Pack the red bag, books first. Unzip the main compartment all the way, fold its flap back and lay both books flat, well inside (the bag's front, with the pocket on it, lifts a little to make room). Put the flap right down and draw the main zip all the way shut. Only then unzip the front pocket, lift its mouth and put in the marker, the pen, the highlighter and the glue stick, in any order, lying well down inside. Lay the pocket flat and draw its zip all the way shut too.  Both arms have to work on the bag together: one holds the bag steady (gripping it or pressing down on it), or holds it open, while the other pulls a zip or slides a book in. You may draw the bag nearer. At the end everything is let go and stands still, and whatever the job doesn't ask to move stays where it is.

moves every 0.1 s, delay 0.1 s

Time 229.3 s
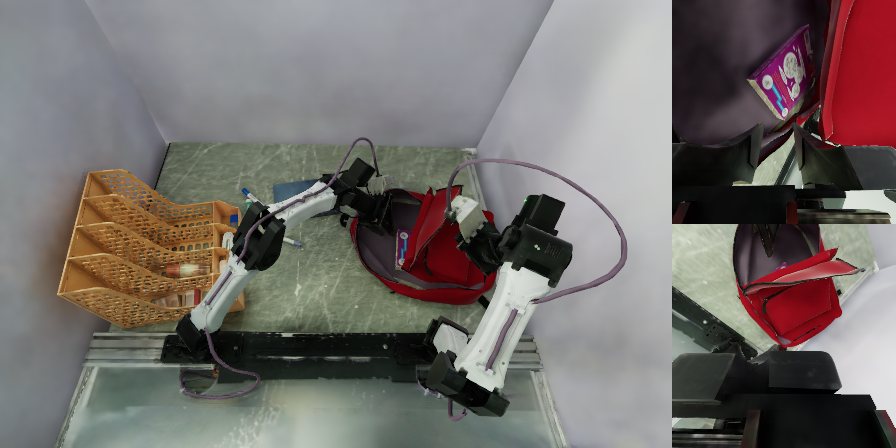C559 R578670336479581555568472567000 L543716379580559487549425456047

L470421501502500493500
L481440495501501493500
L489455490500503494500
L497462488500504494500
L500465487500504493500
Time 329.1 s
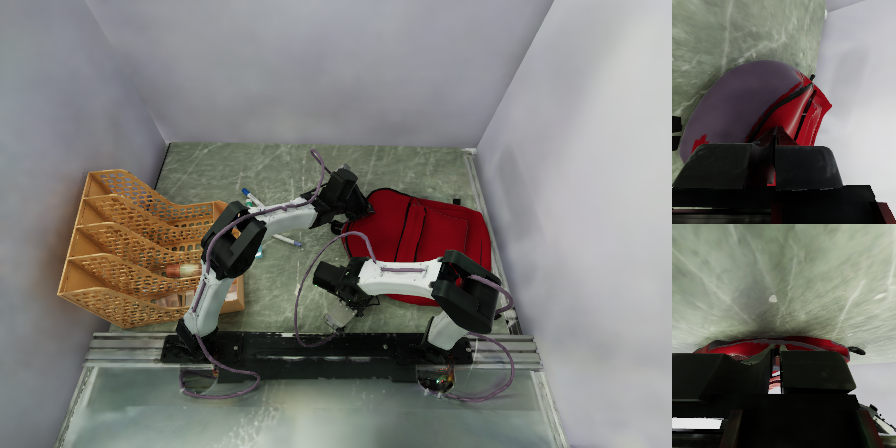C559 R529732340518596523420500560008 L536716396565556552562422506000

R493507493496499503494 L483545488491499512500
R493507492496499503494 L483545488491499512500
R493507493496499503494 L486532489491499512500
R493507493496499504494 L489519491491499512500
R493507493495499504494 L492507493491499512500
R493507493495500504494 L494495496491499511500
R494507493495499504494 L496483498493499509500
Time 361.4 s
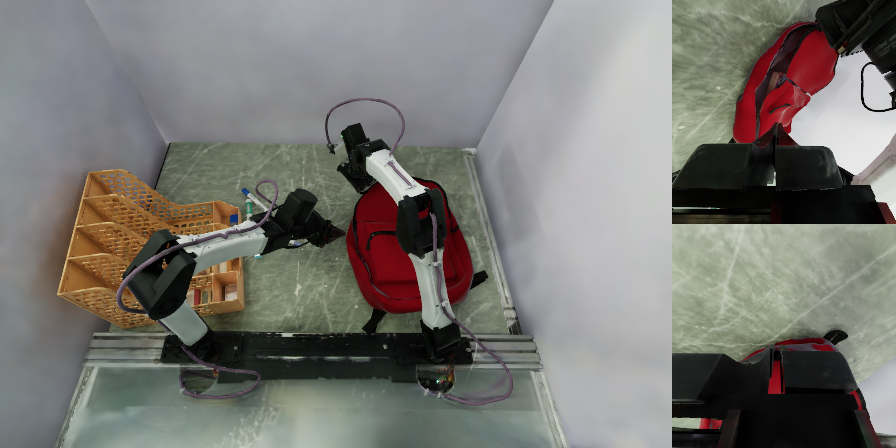C559 R523722421490592539575481564009 L510706370561564546540425552000

R475484477497491502493 L501502500
R478484479497492502493 L500502500
R481484480497492502493 L500502500
R482484481497493503493
R482484481497493503493
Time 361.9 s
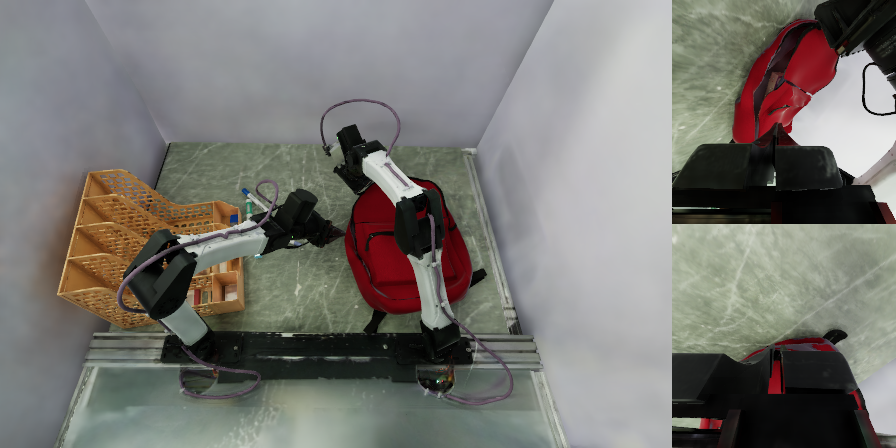C559 R521722420490592539573481565009 L510707370561565546540425552000

R482484481497493503493
R484484482497494502493
R487485484498495502493
R492484489498497503493
R498484494499499503493
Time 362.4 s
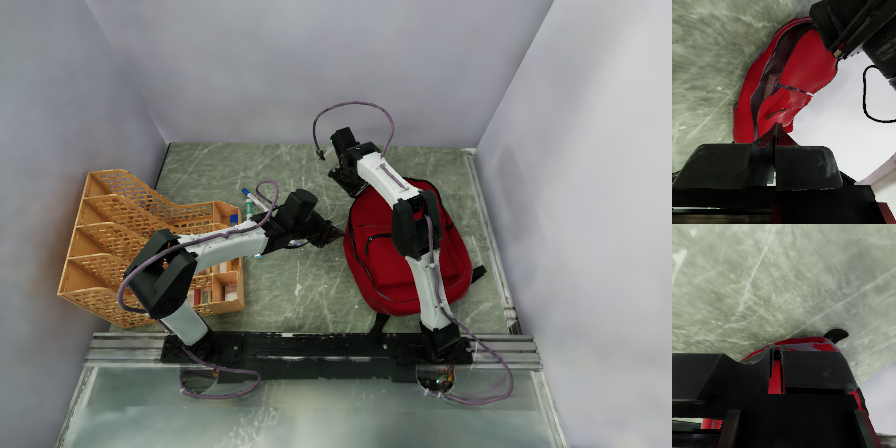C559 R516723415487593534568484571009 L510707370560565546541425552000

R502484500
R505485504503502501493
R506486506504502500493
R506490507504502500493
R504495507503502500493
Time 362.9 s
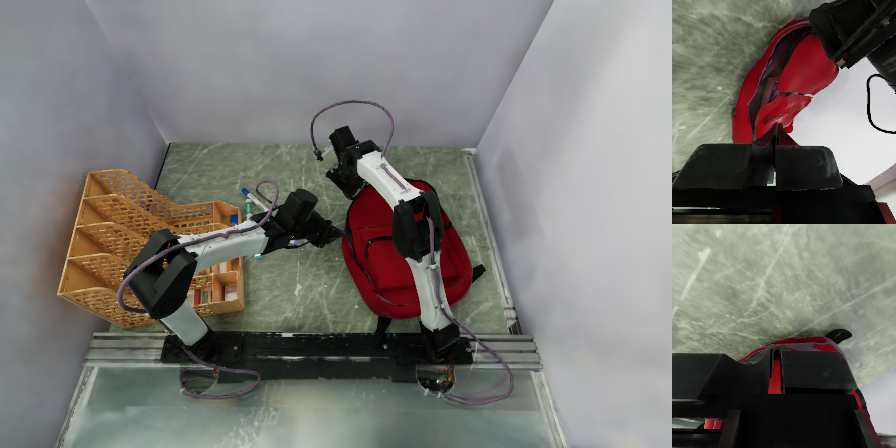C559 R515719413484593533568486572008 L510707370560565546541425552000

R502499507502502500493
R502502507
R502502507
R500503505
R499503504
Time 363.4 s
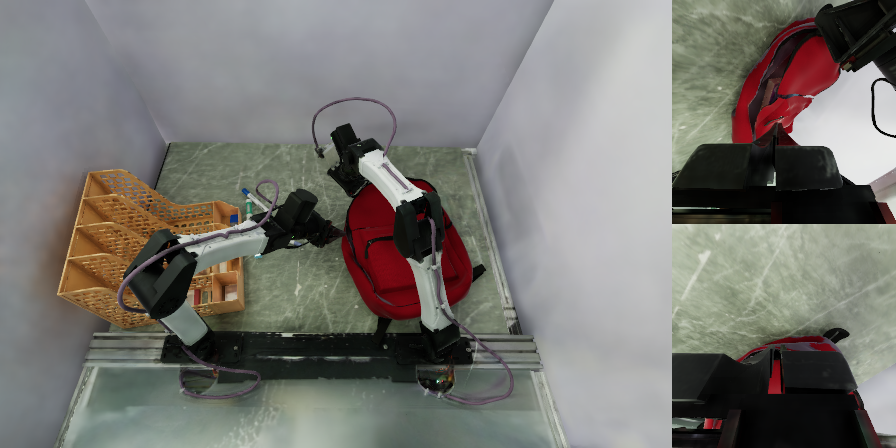C559 R516718414485593534569485571008 L510707370560565546540425553000

R499504504
R499504503
R499504503 L514501493500502499500
R499504503 L527503486500505498500
R499504503 L529503485500505498500
R499504503 L535502482500506497500
R498504503 L536499484501506496500
R499503502 L531496490502504496500
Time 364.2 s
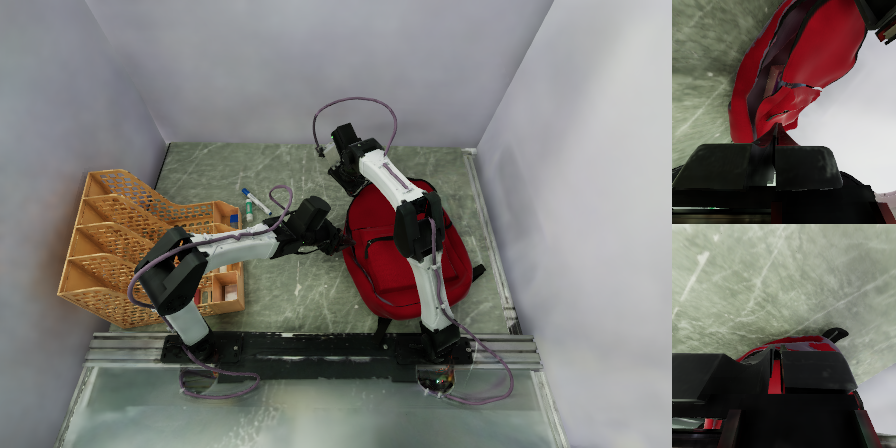C559 R516718414485593534569485571008 L519709364564566539544427552000

R499503502 L534497488502504496500
R499503502 L536498485501505496500
R499504502 L532497488501504496500
R499503501 L533501486501505496500
R499503501 L533505485501506495500
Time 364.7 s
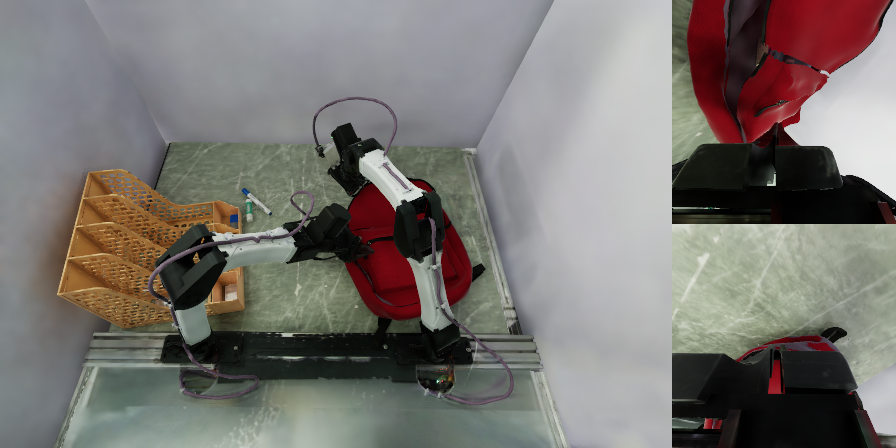C559 R516718414485593535569485571008 L533711357568565533547426549000

L528509488501504496500
L521512491501503496500
L511513494502501496500
L507514497502500496500
R500503498504495494493 L502519497502500497500
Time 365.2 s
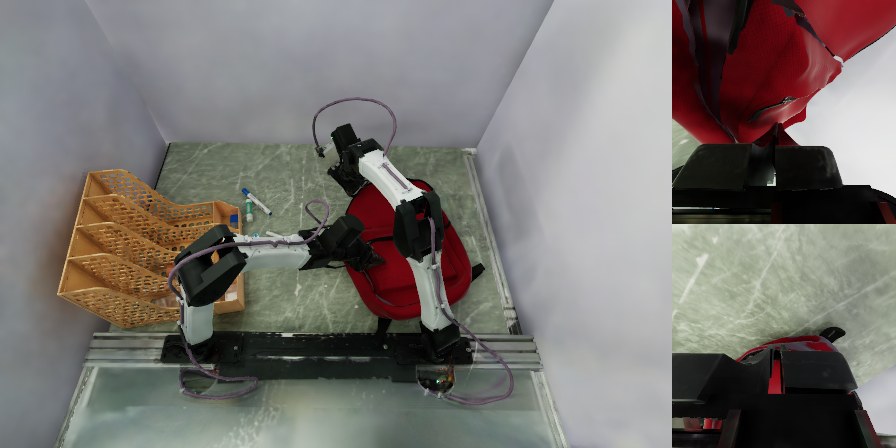C559 R516718415485592535569485571009 L539715354571563531547425547000

R499506495508491488493 L497529497
R500509494511488482493 L495533496
R499508489513485478493 L493536495
R504500494509492484493 L492533494
R509498500505500491492 L489534494498500505500
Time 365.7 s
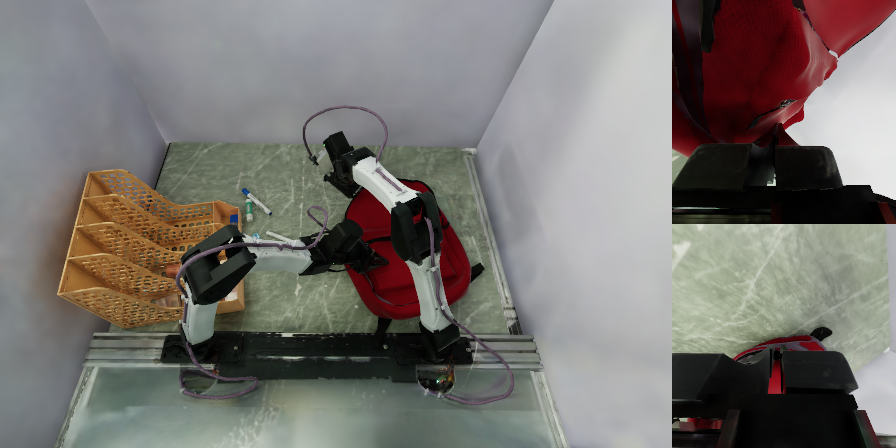C559 R516721415496589545558466574009 L541717354576556533540419543000

R514495506501507497492 L486535493496500507500
R518493510501511499492 L485536492495500508500
R520491514501514500492 L484537492495500509500
R522490516501515501492 L484537492495500509500
R523490516501516501492 L484536492495500510500
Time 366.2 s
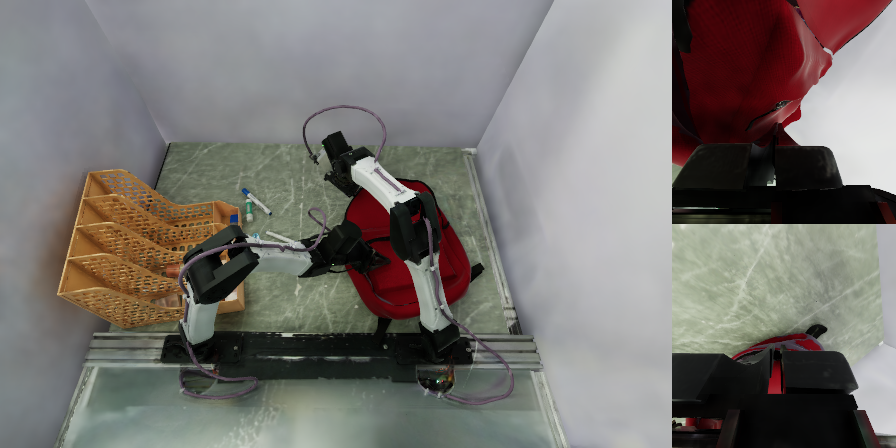C559 R519720418499589545566467568009 L542717354577553534538418542000

R523491515501516501492 L484537492494500510500
R522492513501515501492 L484537492494500511500
R520492512501514501492 L484537492494500511500
R518493510501512500492 L484537492494500511500
R514494507501509499492 L484537492494500511500
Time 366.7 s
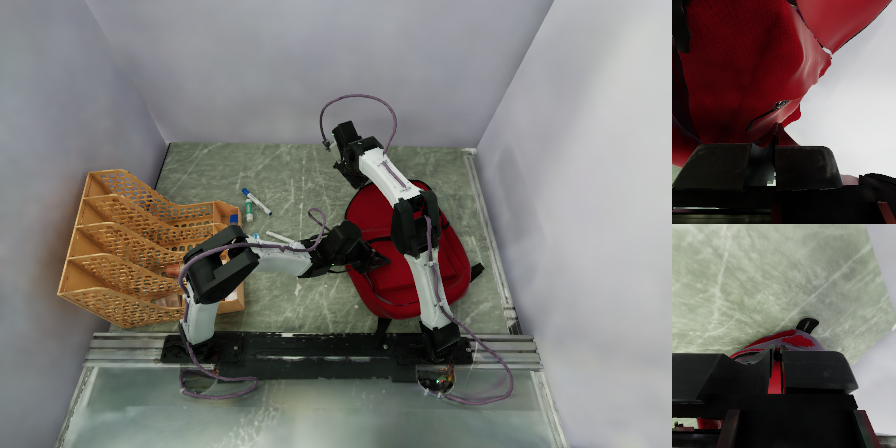C559 R525718423502590544578471556009 L542717355578553534538417542000

R512495505502507499492 L484537492494500511500
R512495505502506500492 L484537492494500511500
R513494506502507500492 L484537492494500511500
R515494507502508501492 L484537492494500511500
R515494507502508500492 L484537492494500511500
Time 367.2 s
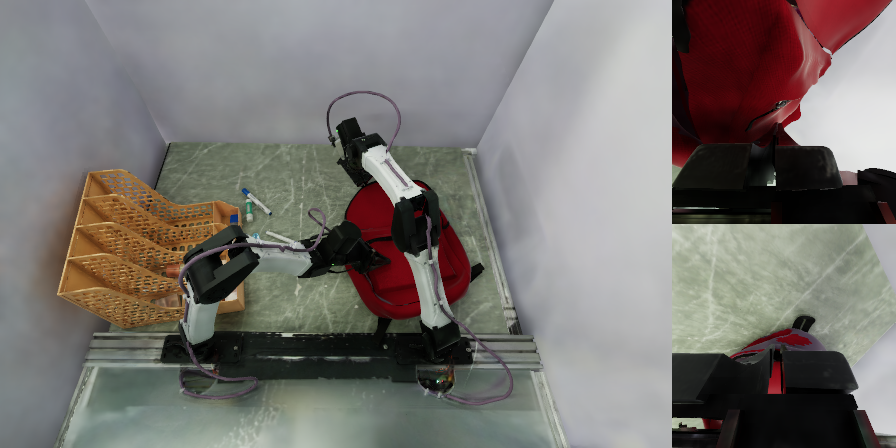C559 R527718425503590544582472550009 L542717355578553534538417542000

R512494505501505500492 L484536492494500511500
R508496503501503499492 L484537492494500511500
R506496502 L484537492494500511500
R505496501 L484537492494500511500
R505496501 L484537492494500511500
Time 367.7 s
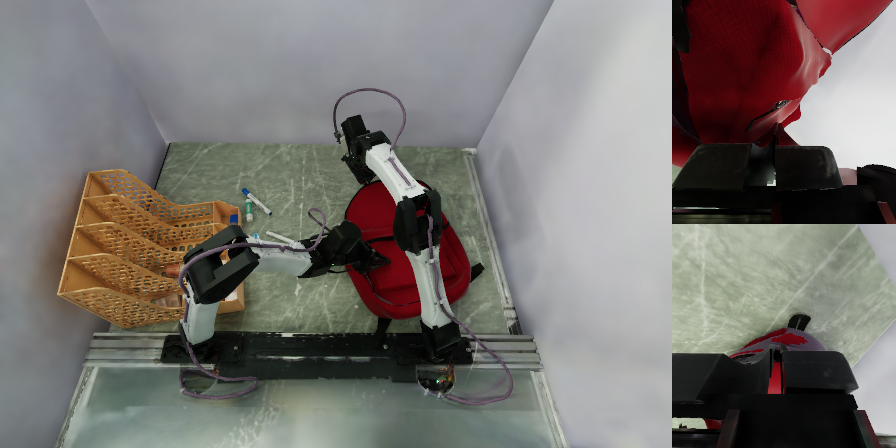C559 R529717426504589545584473547009 L542717355578553534538417542000

R505497501 L484537492494500511500
R504497501 L484537492494500511500
R504497501 L484537492494500511500
R502498501501499498492 L484536492494500511500
R500500500501498497492 L484536492494500511500
R505498503501501499492 L484537492494500511500
R512497506500505502492 L484537492494500511500
R517495508500509505492 L484537492494500511500
R522494510500512508492 L484537492494500511500
R522495509500512509492 L484537492494500511500
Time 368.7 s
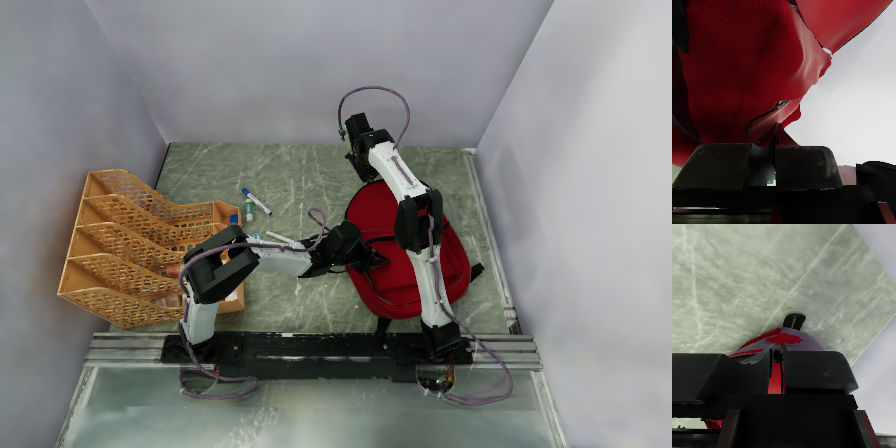C559 R534716428506589545588474540009 L542717355578553534538417542000

R519495508500512511492 L484537492494500511500
R516496507499511511492 L484536492494500511500
R514496506500511512492 L483536491494500511500
R514496506500511513492 L483536491494500511500
R514496506500511513492 L483536491494500511500
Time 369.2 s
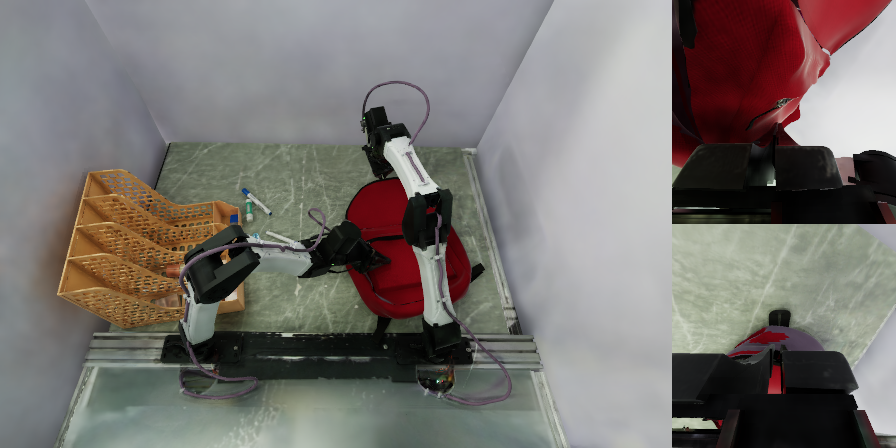C559 R544715430508590543596481522009 L542717355578552535537417542000

R514496505500511514492 L484535491494500511500
R516496505501512514492 L484535491494500511500
R509496504501508511492 L484535490493500511500
R506496503501507511492 L484535490493501511500
R504496502501506511492 L486530491495501510500
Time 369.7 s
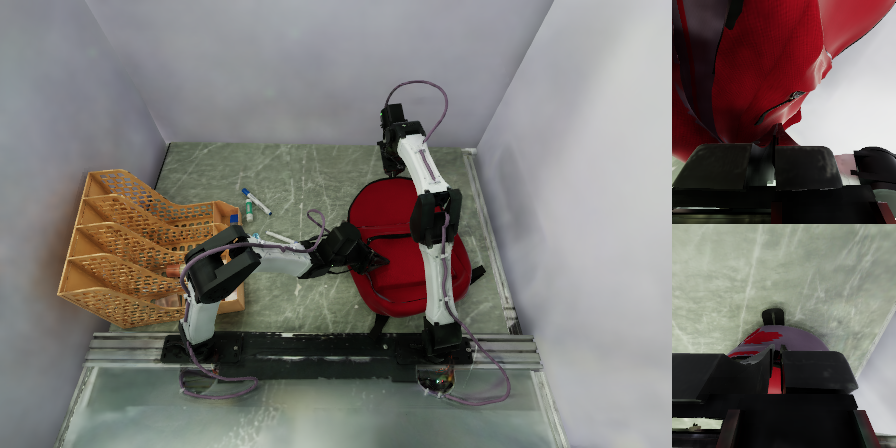C559 R551715432508590542599487509009 L541719355577553535537418543000

R504496501501506511492 L487530491495501510500
R503496501501504510492 L486530490495501510500
R504496501501504509492 L486530490495501510500
R503496500501503509492 L486530490495501511500
R503496500501504509492 L487530490495502511500
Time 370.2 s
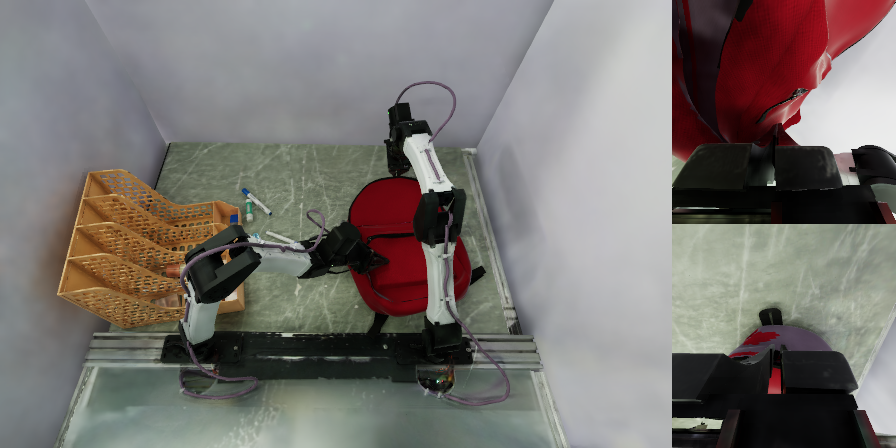C559 R554714432507591542600492501009 L541719355577553535537418543000

R504496499501504510492 L487530490495502510500
R505496499501504509492 L487529490495502510500
R502496498501502509492 L487528490495502510500
R500496498501501507492 L487528490495502510500
R497496498501499507492 L488528489496502510500
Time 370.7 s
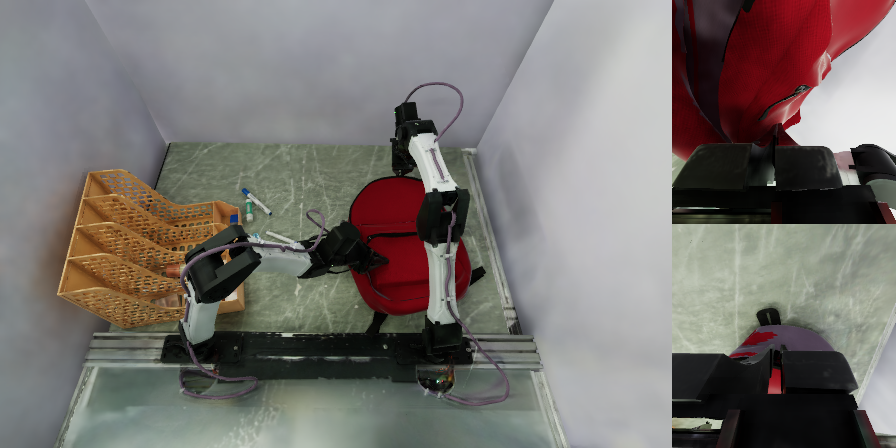C559 R557714432506591542600495495009 L541719355577553536537418543000

R495497498501499506492 L488528489496502510500
R495496498501498506492 L488528489495502510500
R496496498501498506492 L488528490495502510500
R495497498501498506492 L488528489495502510500
R495497498500499504492 L488528489495502510500
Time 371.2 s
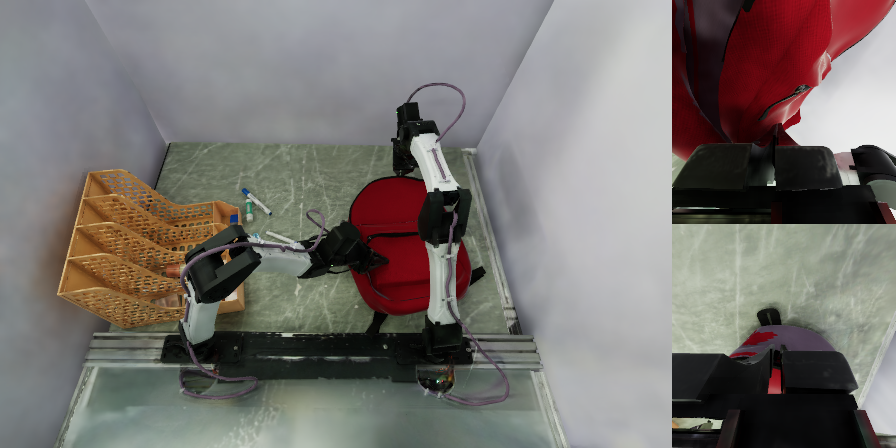C559 R557714432503591542600499495009 L541719355577553536537418543000

R496497498 L488528490496502510500
R496497498 L488528490496502510500
R496497498 L488528489495502510500
R497497498 L488528489495502510500
R497497498 L488528489495502510500
R497497498 L488528490496502510500
R498497498 L488528490496502510500
R498497498 L488528489495502510500
R498497498 L488528490496502510500
R499497499 L488528489496502510500
R499497499 L488528489495502510500
R500498499 L488528490495502510500
L487528490495502510500
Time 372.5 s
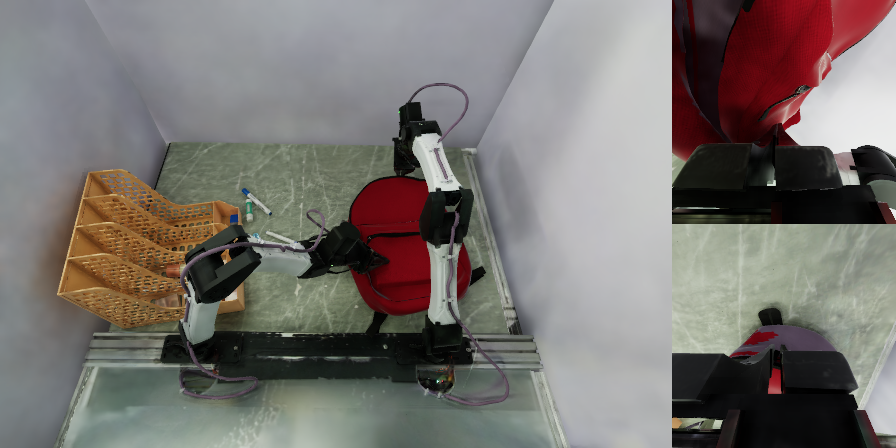C559 R557713432502591542600500495009 L541719355577553535537418543000

L487529490496502510500
L487529490496501510500
R500502500500499498492 L487529490496501510500
R499504500500498496492 L487529490496501510500
R499507501500497494492 L487529490495502510500
R499509501500496492492 L487529490495502510500
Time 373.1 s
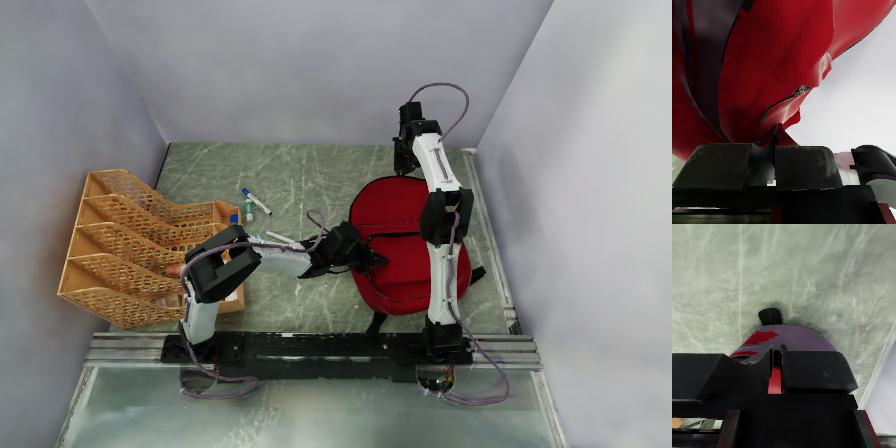C559 R557713432502591542600500495009 L541719355577553535537418543000

R506508500500501495492 L487529490495502510500
R515508500500505497492 L487529490495501511500
R522508499500510500492 L487529490496501511500
R529508498500513502492 L487529490496501511500
R533507495500516504492 L487528490495502510500
R536505494500517505492 L488528490495502510500
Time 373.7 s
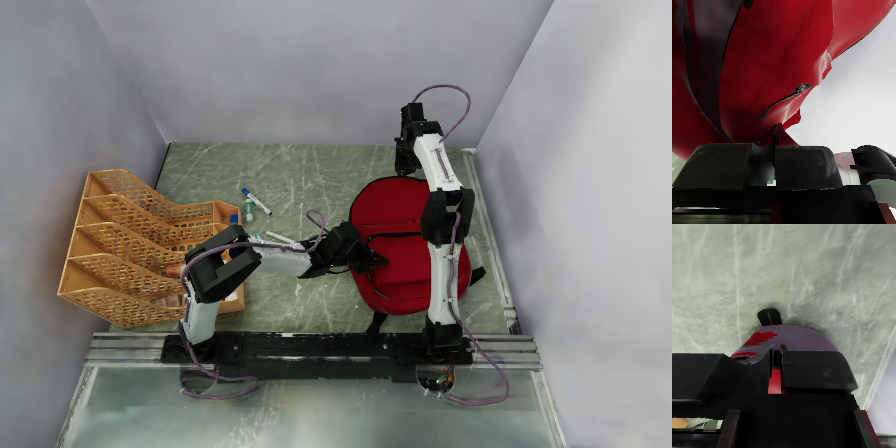C559 R560714432503591542599502488009 L541719355577553535537418543000

R536505493500517505492 L488528490496502510500
R533506492500517504492 L487528491496501510500
R531506492500517504492 L487528490496501510500
R531507491500518504492 L487528491496501510500
R531508489499518504492 L487528491496501510500
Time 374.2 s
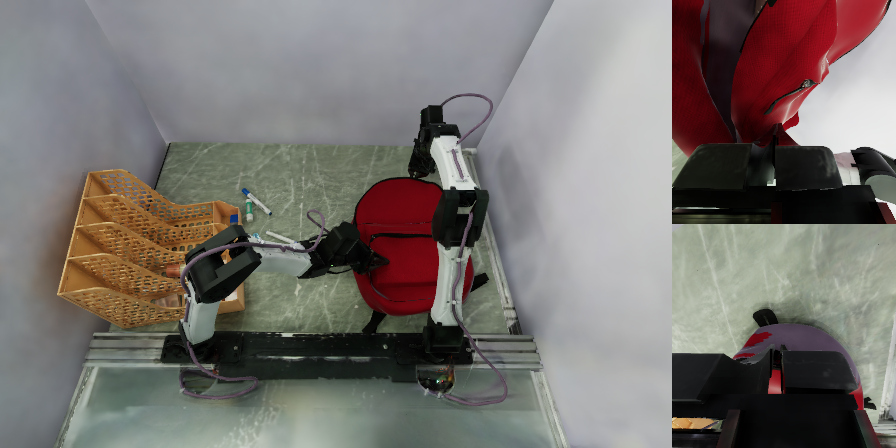C559 R571714429504591541593511466009 L541719355577553535537418543000

R532509488499518504492 L487528491496501510500
R526508490499513502492 L487528491496501510500
R524509490498512501492 L487528491496501510500
R522510490498511501492 L487528491496501510500
R522510490498511501492 L487528490496501510500
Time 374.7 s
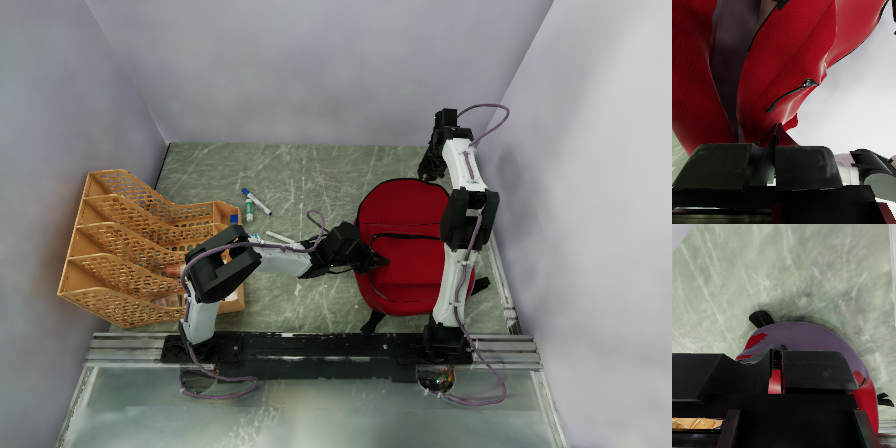C559 R576714427505592539587515454009 L541719355577553535537418543000

R521510490498509500492 L487528490496501510500
R520511490498508500492 L487528491496501510500
R518511490498507500492 L487528491496501510500
R519512489498508500492 L487528490496501510500
R519512488497508500493 L487528490496501510500
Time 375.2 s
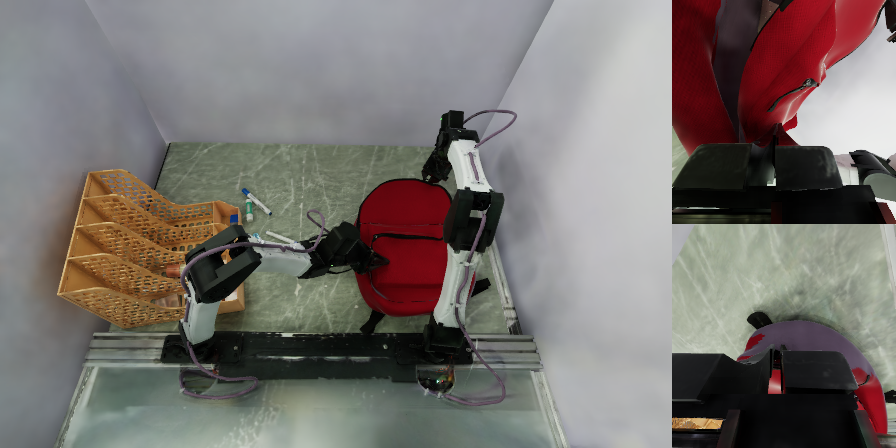C559 R579714425505592539583518447009 L541719355577553535537418543000

R519512488497508500493 L487528490496501510500
R516512489497506499492 L487528490496501510500
R515512490497505499492 L487528491496501510500
R513512491497503498492 L487528490496501510500
R512512492497503498492 L487528490496501510500
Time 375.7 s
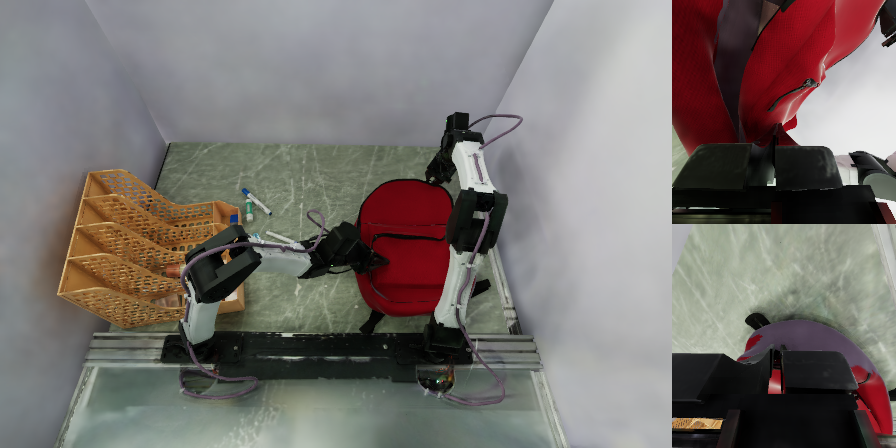C559 R581714424505592538580519443009 L541719355577553535537418543000

R512512492497503498492 L487528490496501510500
R512512492497503498492 L487528490496501510500
R510512493497502498492 L487528490496501510500
R508511494497501498492 L487528490496501510500
R504511496497500498492 L487528490496501510500
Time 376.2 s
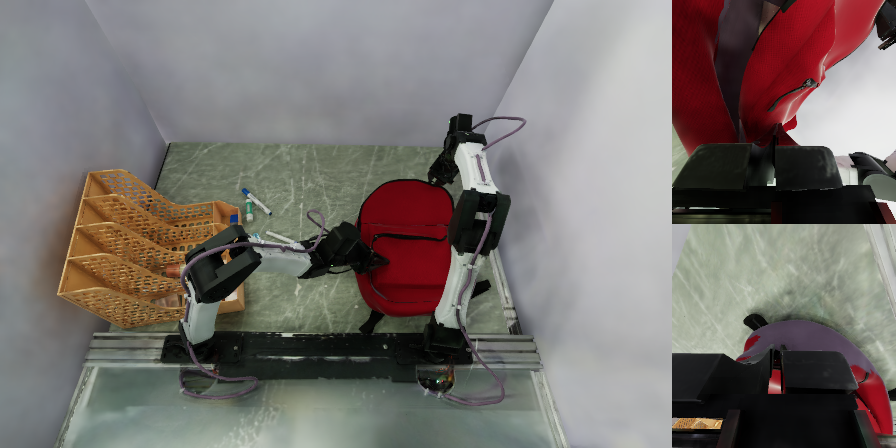C559 R584715423506592538578520441009 L541719355577553535537418543000

R503510497497500498492 L487528490496501510500
R502510497497500498492 L487528491496501510500
R502510497497500498493 L487528490496501510500
R502510497497500498493 L487528490496501510500
R502509497497500498492 L487528490496501510500
R502509497497500498492 L487528491496501510500
R505507497497501498492 L487528490495501510500
R508504497498503498492 L487528490496501510500
R511504494498504498492 L487528490496501510500
R514505492498504498492 L487528490496501510500
R516506489498505498493 L487528491495501510500
R517507488497506498492 L487528490496501510500
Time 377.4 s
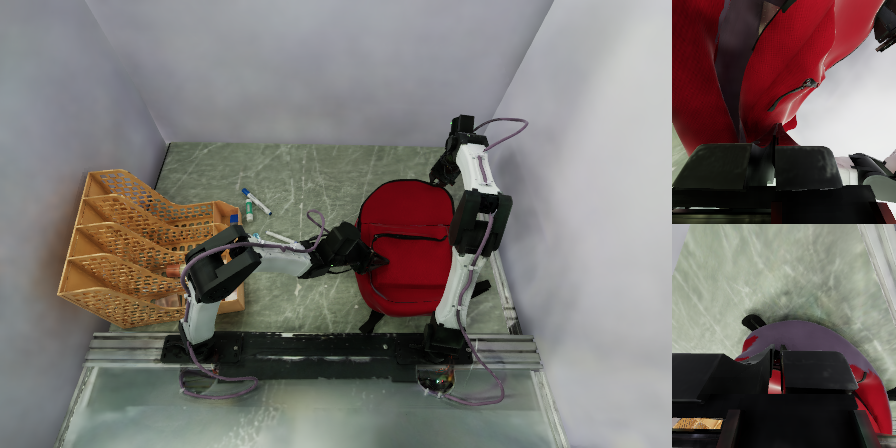C559 R586715422507592539577520439009 L541719355577553535537418543000

R517508487497508500492 L487528490495501510500
R518510485496510502493 L487528490496501510500
R519511482496513503492 L487528490496501510500
R520512480496514503493 L487528490496501510500
R516512482495511503492 L487528490495502510500
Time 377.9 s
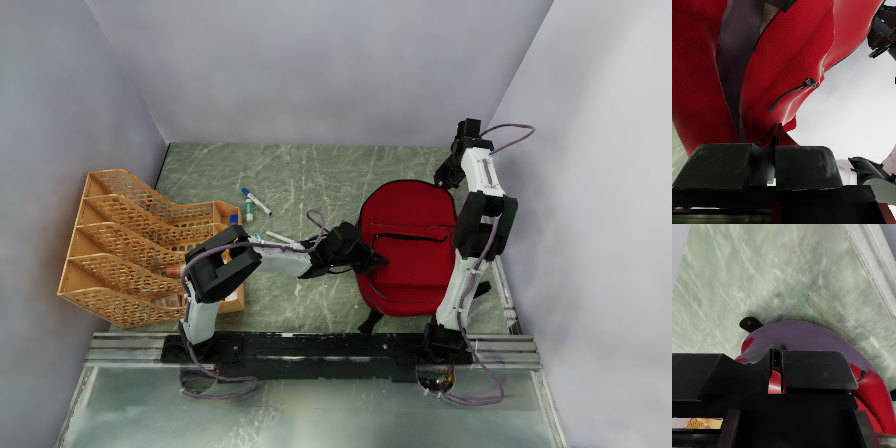C559 R590715419509591540570523433009 L541719355577553536537418543000

R513513483496510503492 L487528490495502510500
R511513483496509503492 L487528490495502510500
R510514482496509503492 L487528490495502510500
R509515481495509503493 L487528489495502510500
R507515482495509503493 L487528489495502510500
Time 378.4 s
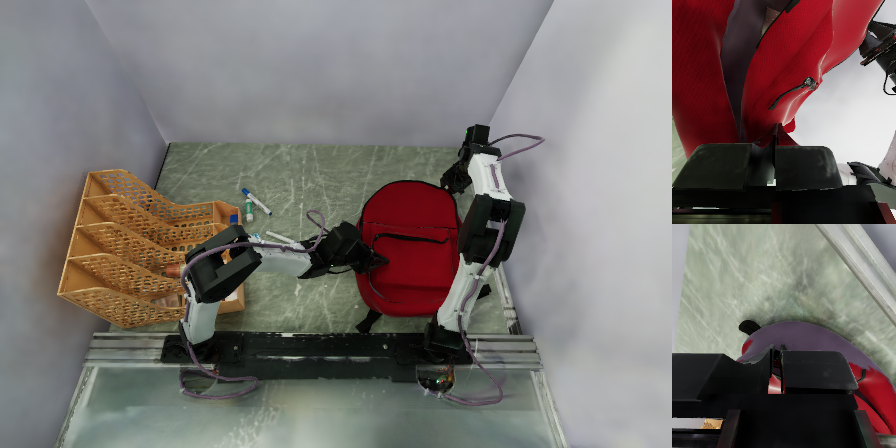C559 R594715416511590541563526427009 L541719355577553536537418543000

R504515483496508503493 L487528489495502510500
R502515485495507503493 L487528490495502510500
R500514487494504503493 L487528490495502510500
R497514489494502503493 L487528489495502510500
R497514489494502503492 L487528489495502510500
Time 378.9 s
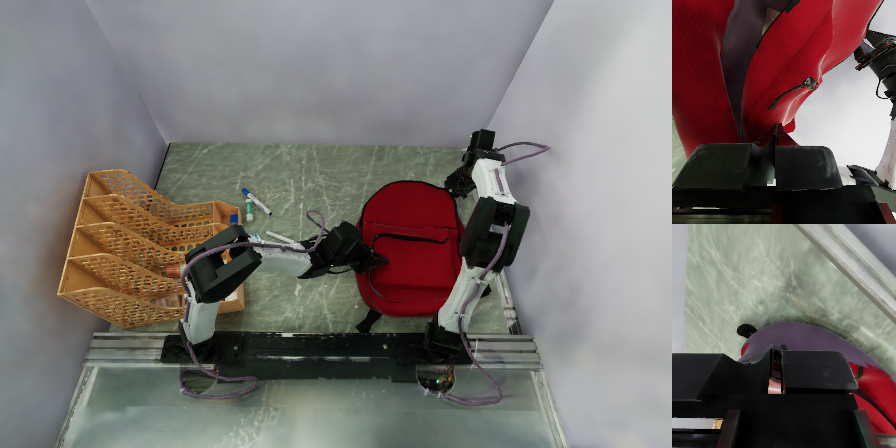C559 R595715415513590542559527424009 L541719355577553536537418543000

R497514489494502503493 L487527490495502510500
R496514490493501503493 L487527490495502510500
R496514490493501503493 L487528490495502510500
R496514490493500503493 L487527489495502510500
R496513490494500503493 L487528489495502510500
R496513490494500502492 L487528490495502510500
R496513491494500502492 L487528489495502510500
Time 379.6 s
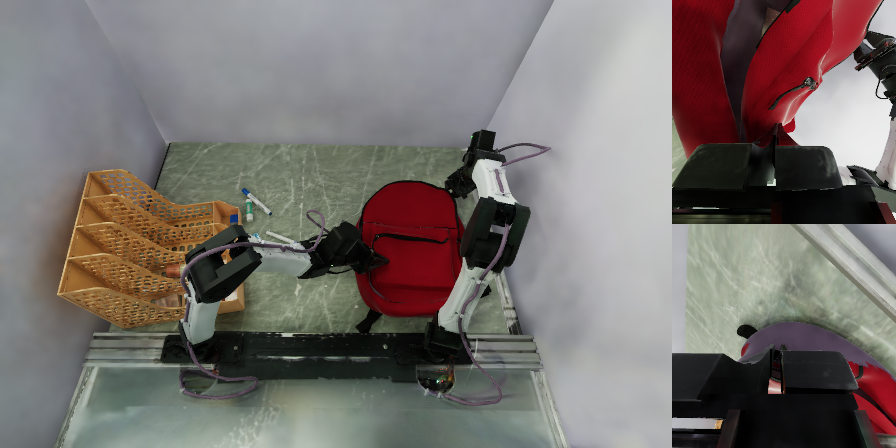C559 R596716414513590542557528423009 L541719355577553536537418543000

R500507492494500501492 L486527489495502510500
R503501494494500499492 L484527489495502510500
R504502491495500498492 L482528489495502510500
R504502488495500496492 L481528489495502510500
R504502484496500495492 L480528489495502511500
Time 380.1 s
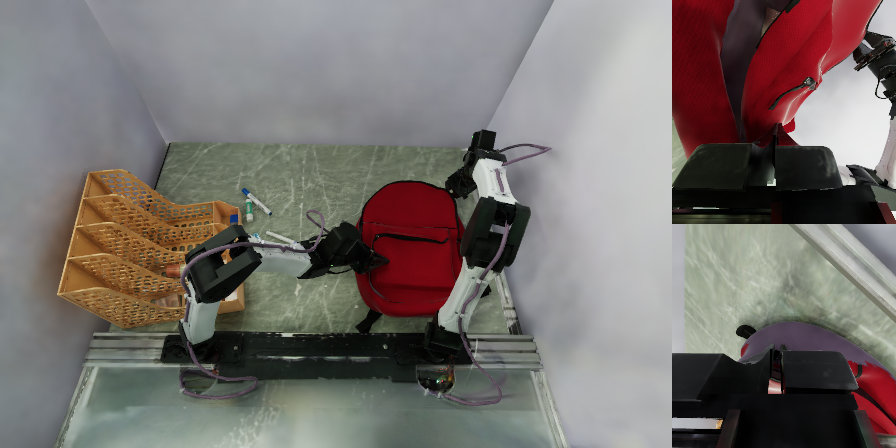C559 R596716414514590541557527422009 L541719355577552536536417543000

R504503480496500493492 L478528489495502511500
R503504477497502494492 L477528489494502511500
R501506474497504496492 L475528489494502511500
R498507473498505499492 L474528489494502512500
R496508472498506500492 L474529489494501512500
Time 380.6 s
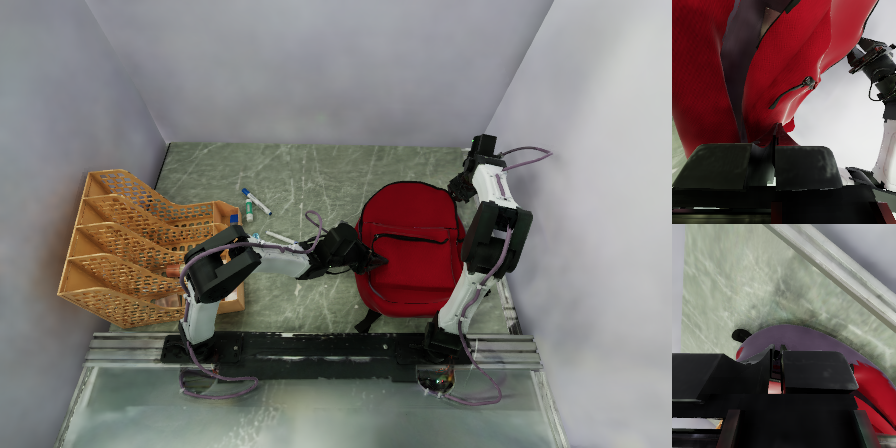C559 R599716409523587543553525419009 L540719355578551536535417542000

R493509472498505501492 L474528490494501512500
R490510472497505502492 L474528490494501512500
R488511473497504503492 L474529491494501512500
R485511475497503503492 L475529491494501512500
R483511476496502504492 L476529491495501512500
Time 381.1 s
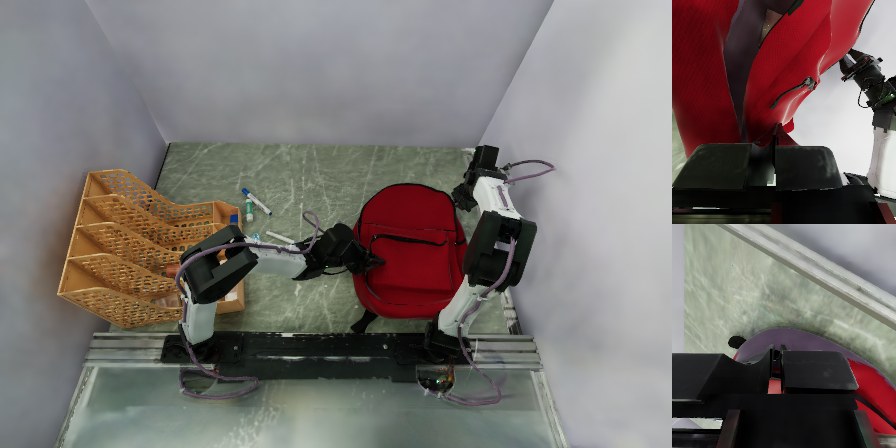C559 R602716403532584544545527415009 L538719355578551535536417543000

R481511478496500505492 L476529492495501512500
R480512479495499505492 L476529492495501513500
R478512478495499505492 L476529492495500513500
R477513479495498506492 L476529492494500513500
R476512482494497507492 L476529492494500513500
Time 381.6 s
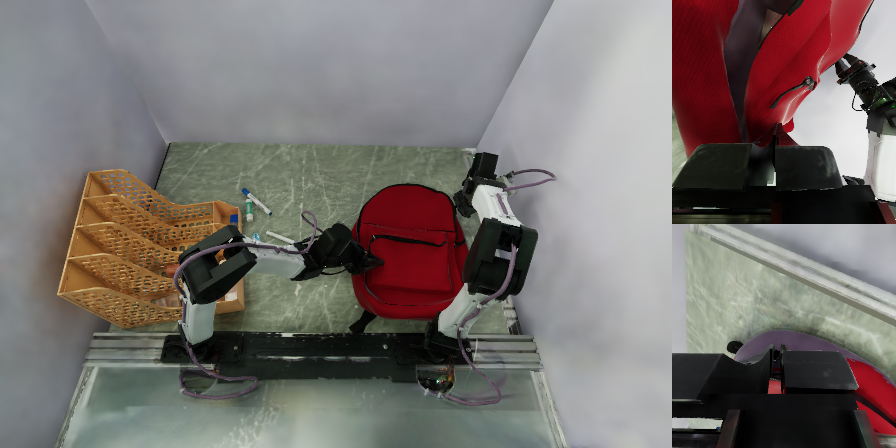C559 R603716400537582544539529413009 L537719354579551535536417542000

R475512485494495507492 L477528492494500512500
R475511487494494507492 L478528492494500512500
R475511487494493507492 L478528492494500512500
R475511488493493507492 L478529492494500512500
R474511489493493507492 L478529493494500512500
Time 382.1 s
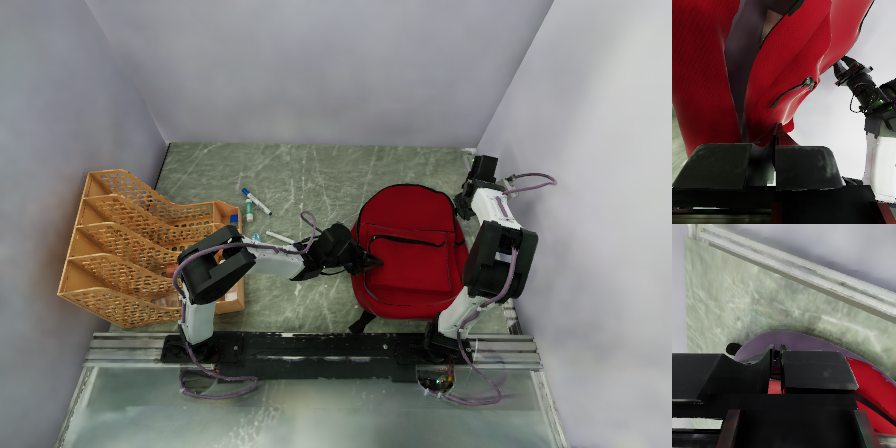C559 R603716399537582543538529412009 L537719354579551535536417542000

R474511489493493508492 L478528493494500512500
R474511489493493508492 L478529493494500512500
R474511489493493507492 L478529492494500513500
R475511489493493507492 L478529493494500513500
R483509487494497507492 L478529493494500513500
R491508486495501507492 L479528493494500512500
R492509480496505507492 L478529493495500512500
R493511473496508507492 L479528492495500512500
R494512468497510506492 L479528493494500512500
R493512467497510505492 L479529493494500513500
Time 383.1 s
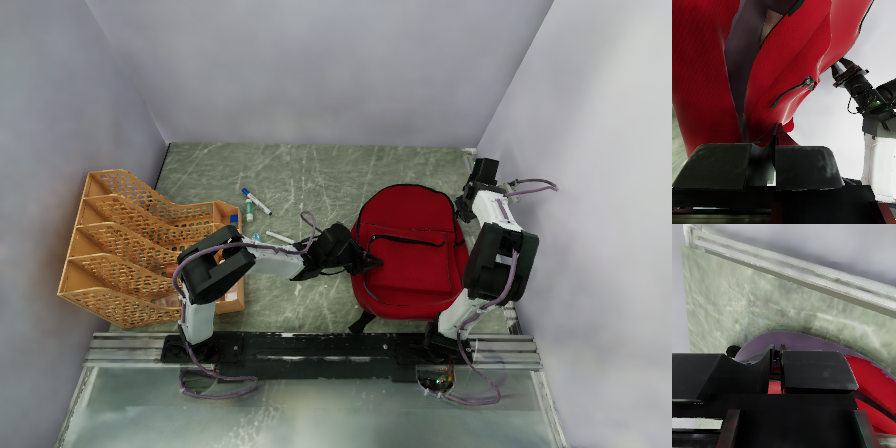C559 R605718394541582540528531409009 L537719354579551535536417542000

R491512468497509505492 L479528493494500513500
R489511470497507505492 L479528493494500513500
R488511472498506506492 L479529493494500513500
R487511473498505507492 L479528493495500512500
R486510475500505507492 L479528493495500512500
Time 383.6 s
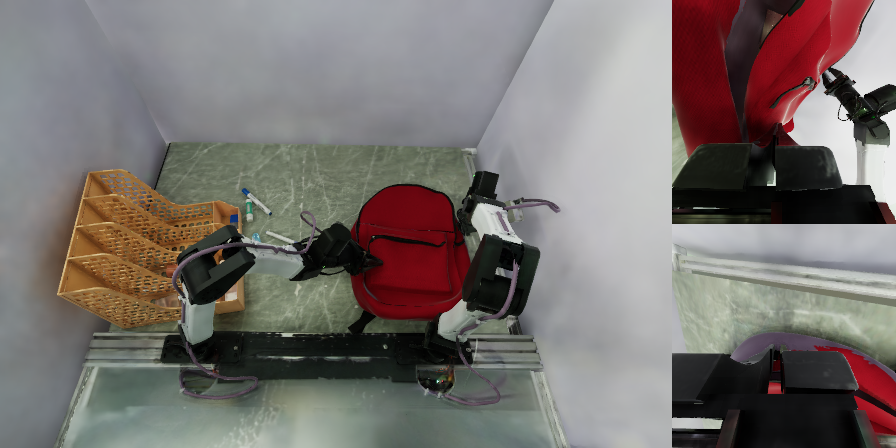C559 R606721384546582534515530406009 L537719354579551534536417542000

R486509477500505507492 L479528493495500512500
R487506485501503506492 L479528493495500512500
R488504488501503506492 L479528493495500512500
R488503490502503505492 L479528493495500512500
R488503489502503505492 L479528493494500512500
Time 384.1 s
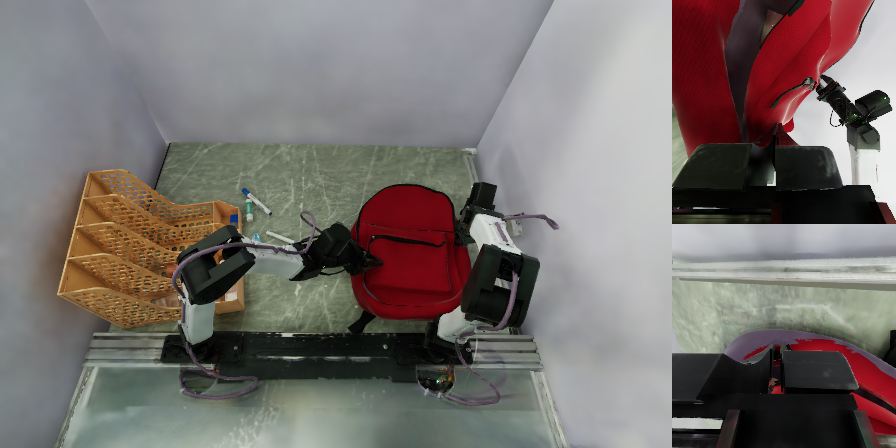C559 R605723378547583530507531405009 L537719354579551534536417542000

R489502492502501505492 L479529493495500512500
R489501494502501505492 L479529493495500512500
R490501495502501504492 L479528493495500512500
R489501494502501504492 L479529493494500512500
R489501493502501504492 L479529493494500512500
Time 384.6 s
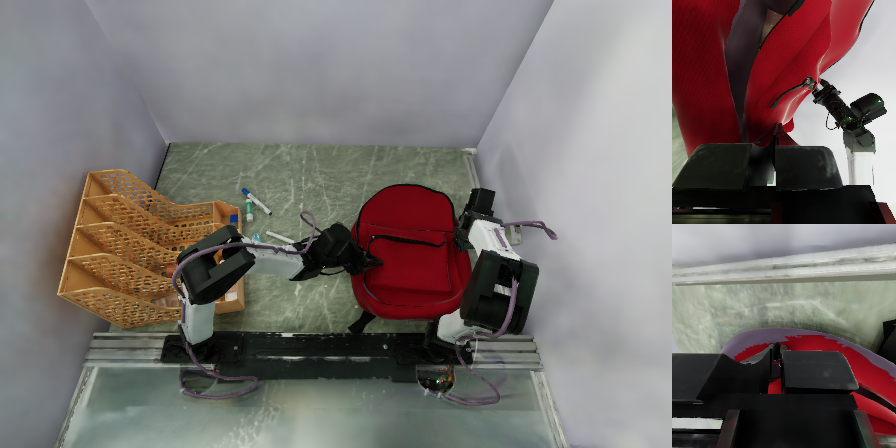C559 R604725374548583529502531405009 L537719354579551534536417542000

R490500495502501504492 L479529493494500512500
R491499498502500504492 L479528493495500512500
R491498501502499504492 L479528493495500512500
R491498502502498503492 L479529493494500512500
R491497502502497503492 L479528493494500512500
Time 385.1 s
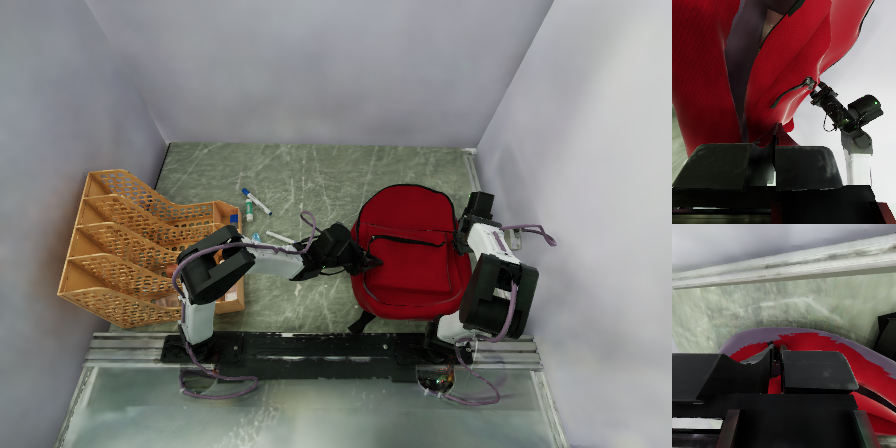C559 R604725373548583528500532405009 L537719354579551534536417542000

R491497502502497503492 L479529493494500512500
R492497503502497503492 L479528493495500512500
R492497504502497503492 L479528493495500512500
R493497504502497503492 L479528493495500512500
R494497504502498502492 L480528493495500512500
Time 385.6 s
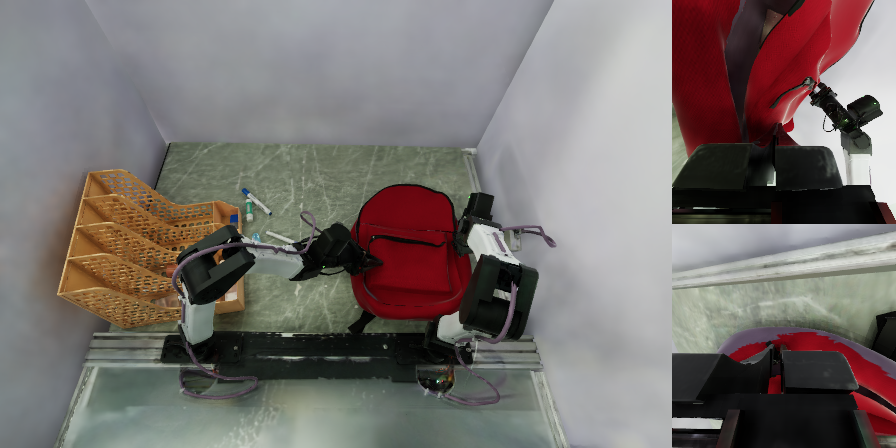C559 R603725372547584527500531405009 L537719354579551534536417542000

R494497504502498502492 L480529493495500512500
R495497504502498502492 L480528493495500512500
R495497504502498502492 L480528493495500512500
R494498501502498502492 L480528493495500512500
R493499499 L481528493495500512500
R494499499 L481528493495500512500
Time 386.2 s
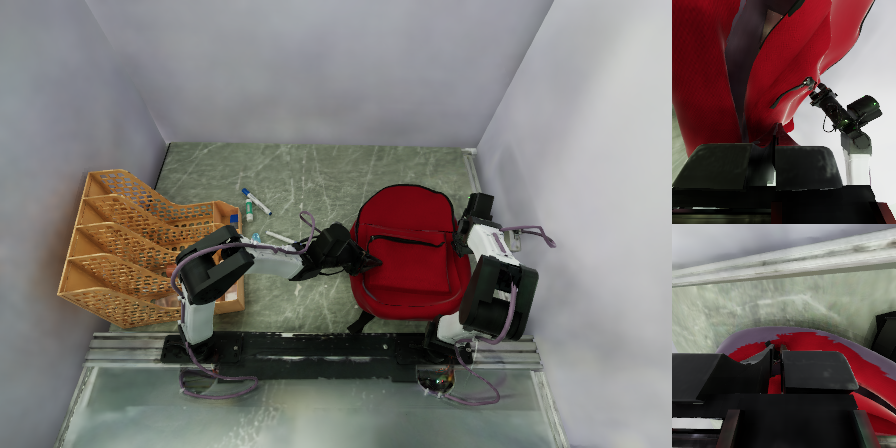C559 R603726371546584527500531405009 L536719354578552534536417542000

R494499499 L482528493495500512500
R494500499 L482528493495500512500
R494500499 L482528493495500512500
R494500499 L483527493495500512500
R494501499 L483527493495500511500
